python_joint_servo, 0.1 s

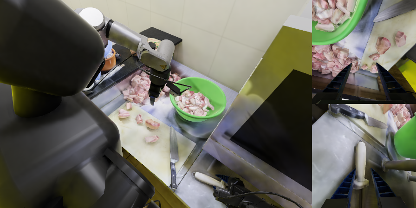R joints -13 -60 8 -53 70 -77 -70, 328 -401 26, 23 64 -73, 78 32 53, 45. L joints -110 34 -100 -76 -71 -78 -84, 409 65 176, -2 14 -99, -91 -41 -4, 75. Camera 31 -287 762, 47 42 -78, 68 -73 1
right.servo_j([-0.227, -1.046, 0.132, -0.933, 1.214, -1.339, -1.227])
right.gripper.move(0.045)
left.servo_j([-1.920, 0.602, -1.750, -1.321, -1.237, -1.358, -1.471])
left.gripper.move(0.075)

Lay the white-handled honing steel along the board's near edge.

right.servo_j([-0.224, -1.052, 0.128, -0.923, 1.210, -1.345, -1.233])
right.gripper.move(0.046)
